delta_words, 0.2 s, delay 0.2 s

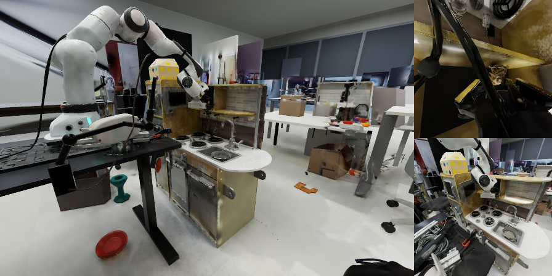R -14 121 1351, 31 44 84, -94 -1 35, 38. Camera 404, 0 29 96, 100 0 0

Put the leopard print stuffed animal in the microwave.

R up 1 near 1 tipright 1 close 38
